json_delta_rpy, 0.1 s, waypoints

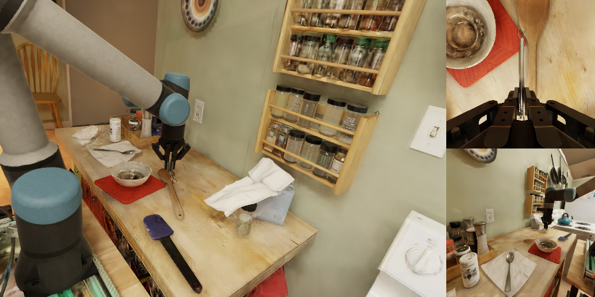R 367 110 127, 1 0 -100, 92 -39 1, 7. Camera -90 -532 534, 69 62 -38, 71 -68 17

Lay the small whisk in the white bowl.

{"arm": {"position": {"x": -23.0, "y": 42.3, "z": 0.6}, "rotation": {"roll": 0.4, "pitch": 0.3, "yaw": -0.1}, "grip": 0.00}}
